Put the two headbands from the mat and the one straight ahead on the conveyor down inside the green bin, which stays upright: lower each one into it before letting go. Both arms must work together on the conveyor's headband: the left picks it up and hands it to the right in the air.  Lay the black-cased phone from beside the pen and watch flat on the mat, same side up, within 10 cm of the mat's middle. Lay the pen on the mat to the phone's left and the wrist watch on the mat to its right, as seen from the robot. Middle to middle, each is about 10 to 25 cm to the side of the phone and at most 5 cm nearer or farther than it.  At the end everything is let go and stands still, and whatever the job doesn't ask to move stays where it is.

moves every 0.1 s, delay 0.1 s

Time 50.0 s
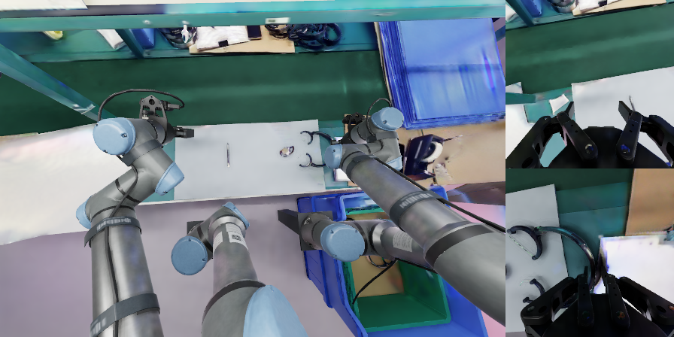C580 R609696305500600499600500497015 L437657312504590543599501489088

R500500500500500500485
R500500499500500500490
R500500500500500500490
R500500500500500500490
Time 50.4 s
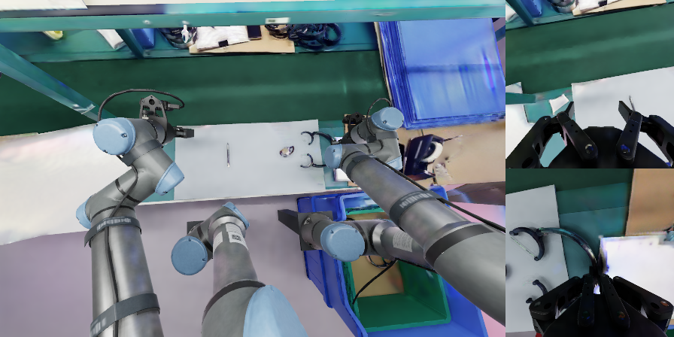C580 R609696305500600500600500497010 L437657312504590543599501489088

hold
hold
hold
R502484498
R503468497
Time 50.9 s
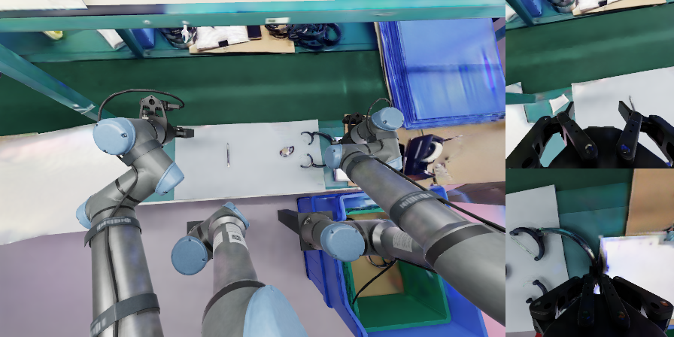C580 R609695304500600499600500497010 L437657312504590543599501489088

R519457484
R533461471
R550477456
R554490450500499500490
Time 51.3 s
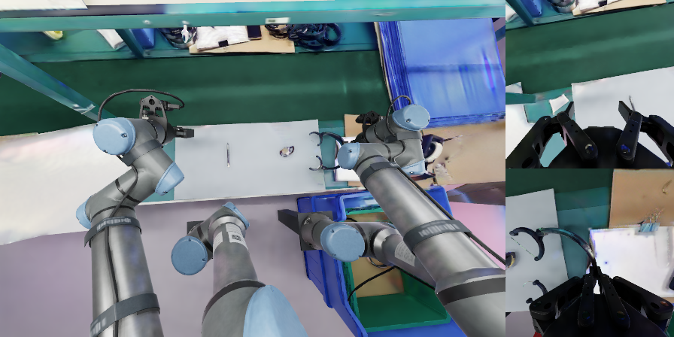C580 R617683298500600499600500497010 L437657312504590543599501489088

R558500446
R558499446
R557500446501499500490
R556500444
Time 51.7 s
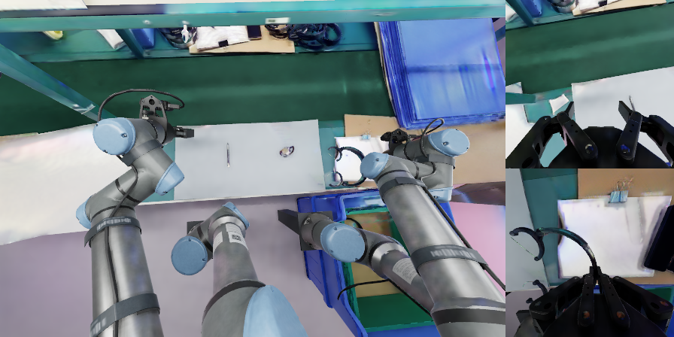C580 R638681279500600499600500498010 L437657312504590543599501489088

R552500441
R549501438500499500490
R543502434
R540502431
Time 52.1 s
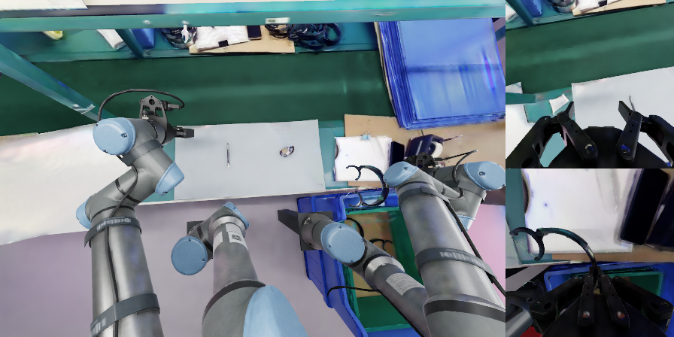C580 R656682257500600500600500500010 L437657312504590543599501489088

R535502429500499500490
R531503428
R526503426
R524503425500499500490
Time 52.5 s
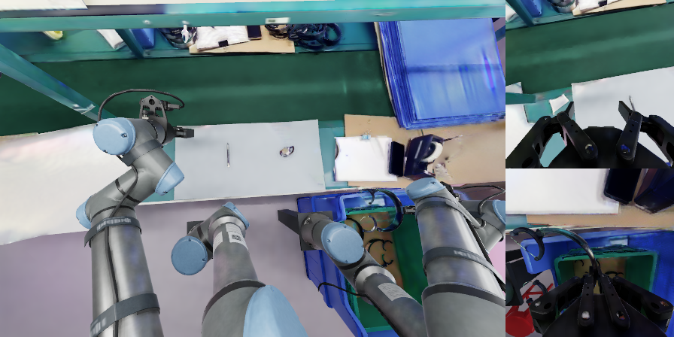C580 R669683232499600499600501501010 L437657312504590543599501489088

R519503423
R516504423500498500490
R512504422
R511505422
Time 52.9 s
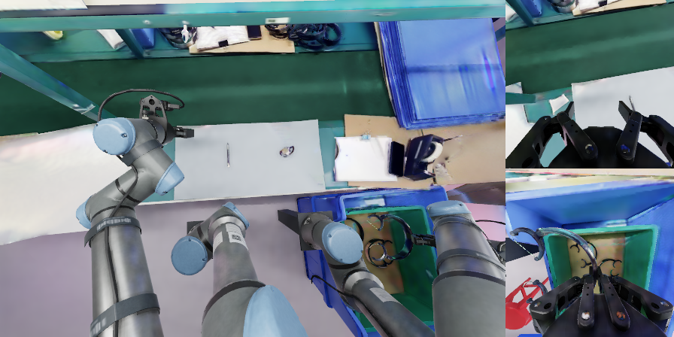C580 R675684204499600499600501503010 L437657312504590543599501489088

R510505421500499499490
R509505421
R509509422
R509514423500499500490
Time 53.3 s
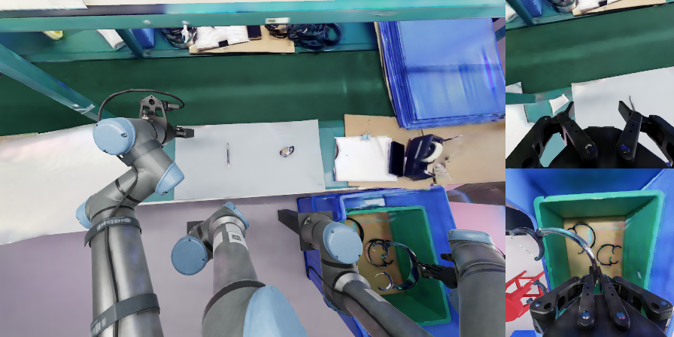C580 R679686176500600500600500504010 L437657312504590543599501489088

R509525426
R509531428
R507544436500499500490
R507552442
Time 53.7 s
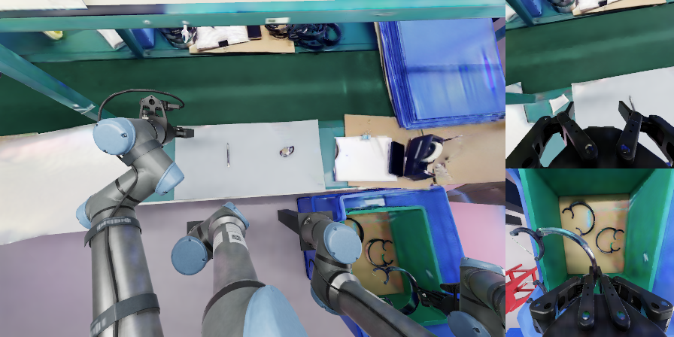C580 R682695149500600500600500505010 L437657312504590543599501489088

R504564456
R504569463
R502574476500499500490
R502576482
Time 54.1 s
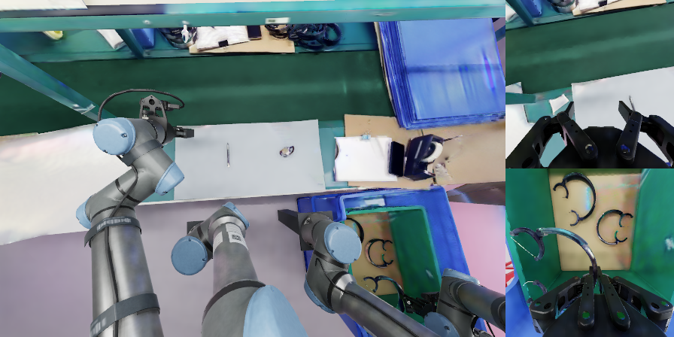C580 R684718133500600500600500506010 L437657312504590543599501489088

R501578492
R500578496
R500573499
R500567499
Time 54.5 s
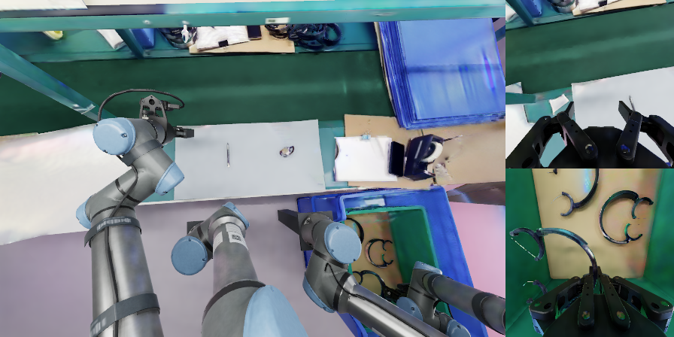C580 R684746130500600500600500507010 L437657312504590543599501489088

R500557499
R500549500
R500537500
R500530500
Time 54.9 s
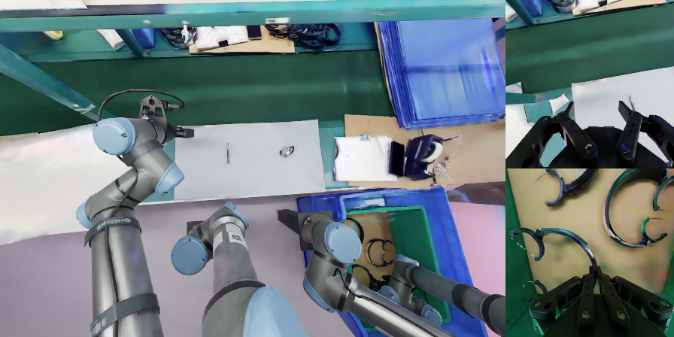C580 R684766130500600500600500507010 L437657312504590543599501489088

R500519500
R500514500
R500506500500500500526
R500502499500500500526
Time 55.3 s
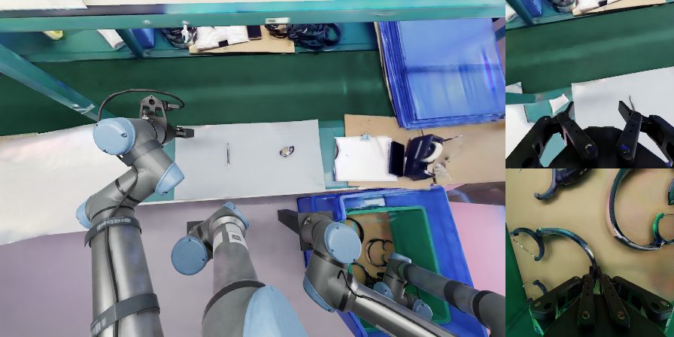C580 R684773130500600500600500507010 L437657312504590543599501489088

R500499500500500500526
R500499500500500500516
R501499499
hold
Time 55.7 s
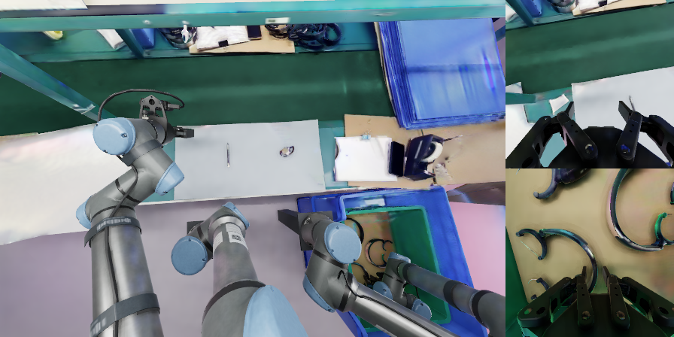C580 R684773130499600500600501507035 L437657312504590543599501489088

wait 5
R500484500
R500468500
R500444501
R500434500
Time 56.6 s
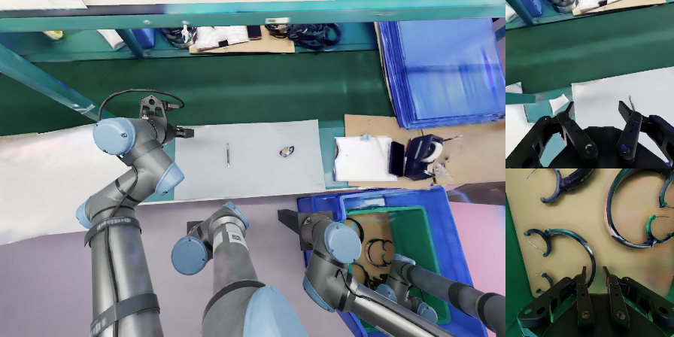C580 R684766130500600500600500507035 L437657312504590543599501489088

R500423500
R500421500
R499419501501502500500
R499419501502503500500
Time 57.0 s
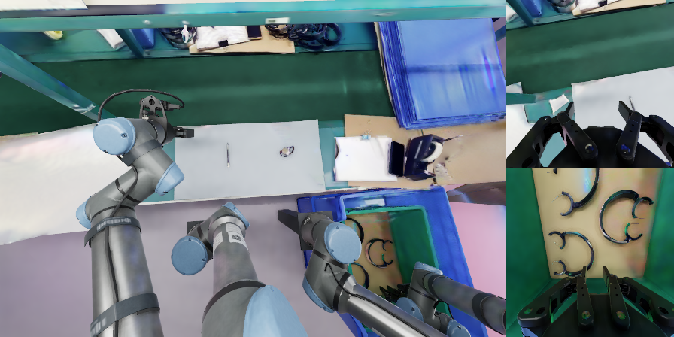C580 R684739130500600500600500506035 L437657312504590543599501489088

R500419506503504501540
R500419511503503501540
R500423523502503500540
R499427533502503500531
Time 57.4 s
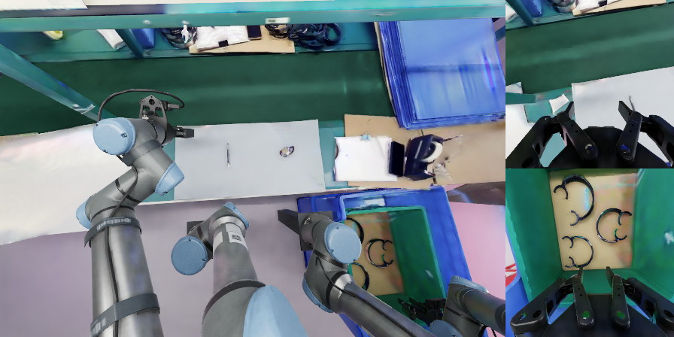C580 R684706133499600503600501502060 L437657312504590543599501489088

R498438550503504500520
R498446559503505501508
R498462571503505500500
R497471576503504501500
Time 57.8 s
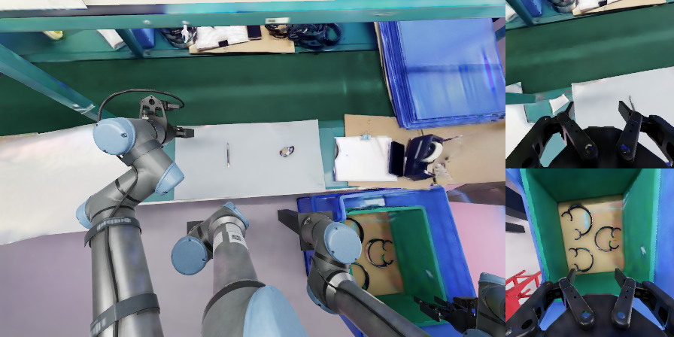C580 R683687150499600506600501497080 L437657312504590543599501489088

R496484581503504500500
R496490582503504501500
R496496582503505500500
R496496582504505501500
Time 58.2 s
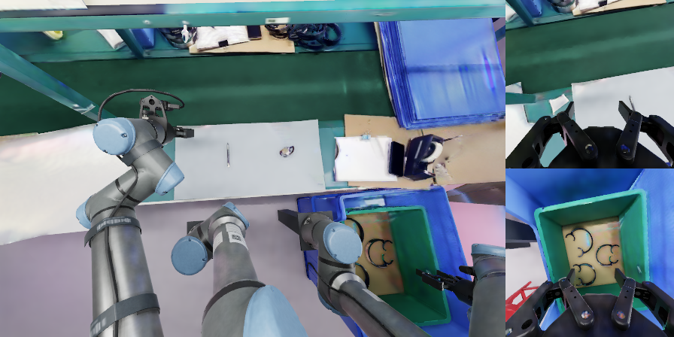C580 R682681178499600510600502492080 L437657312504590543599501489088

R496497583503505500500
R496496583503504500500
R496497583503504500500
R495496582503504500500
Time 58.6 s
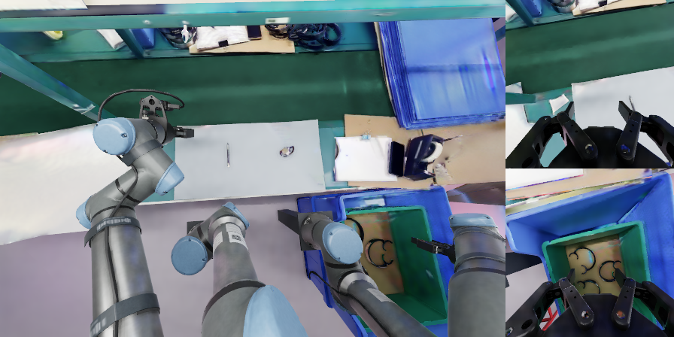C580 R681680208499599513599503486080 L437657312504590543599501489088

R495497583503504501500
R495496582503504500500
R496497582503504500500
R496496582502504500500
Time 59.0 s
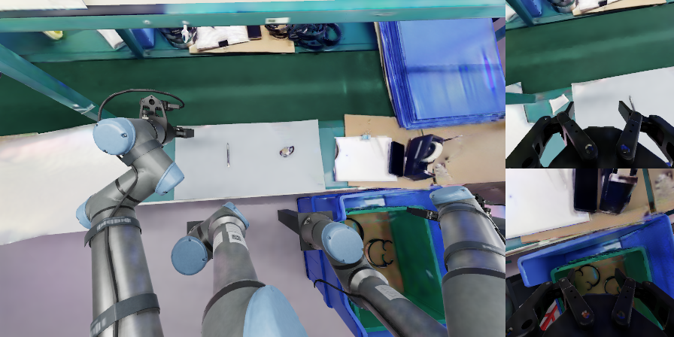C580 R679678237500598517598503481080 L437657312504590543599501489088

R496497577502503501500
R497497571
R497498560501502500500
R497498553
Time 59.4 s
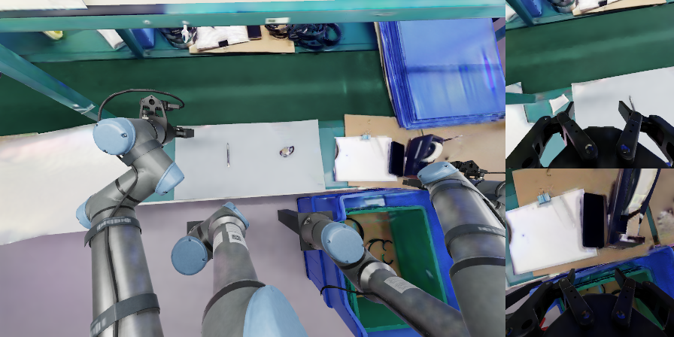C580 R678676267500598520597504477080 L437657312504590543599501489088

R498499540
R499500532
R499501517
R499501508
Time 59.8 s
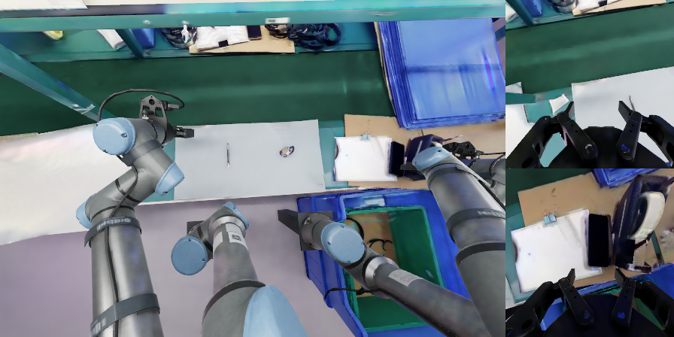C580 R677676279501598520597504476080 L437657312504590543599501489088

hold
hold
R499503515499501498460
R499506529497503496460
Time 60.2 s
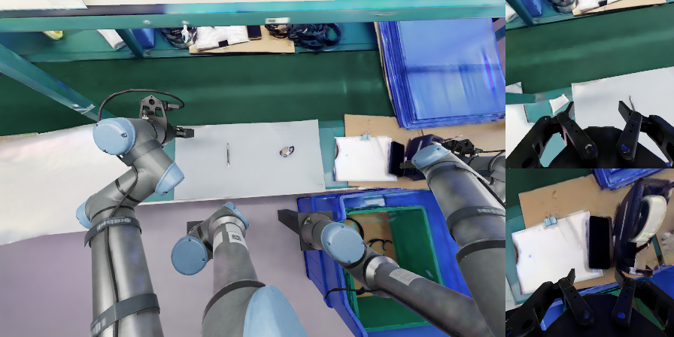C580 R677676279501598520597504476080 L437657312504590543599501489088

R501509551492506493460
R504511560488508491460
R513513568485509489460
R521514567484510488462
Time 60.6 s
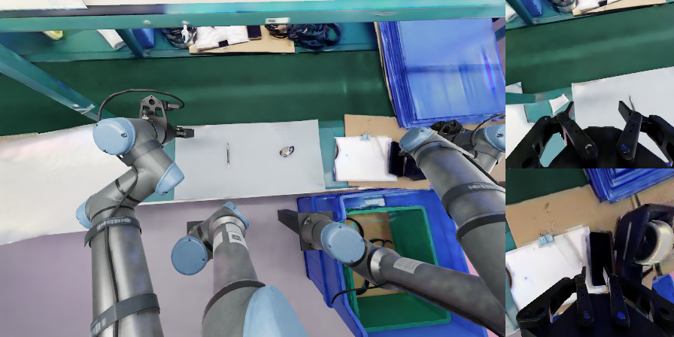C580 R678679297511599509595492469031 L437657312504590543599501489088

R529518558487508490476
R531522548490507493490
R526530527495503497500
R519533516497501499500
